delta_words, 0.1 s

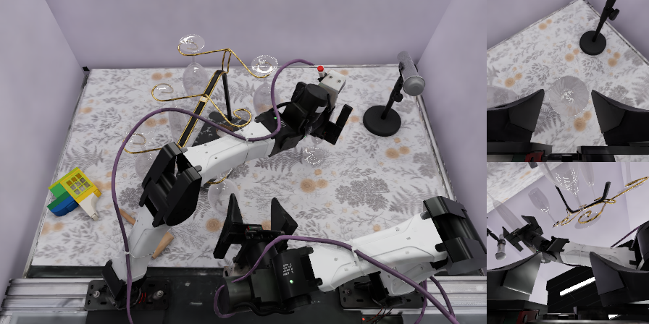R 3 674 310, -29 29 91, -87 -47 -13, 91. L 185 762 594, 54 46 71, 80 -1 -60, 91. Camera 940, -2 85 52, 100 2 0

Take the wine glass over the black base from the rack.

R left 23 down 26 away 2 tipaway 5 cw 2 tipright 9 open 1 L left 15 up 25 near 20 tipaway 0 open 1
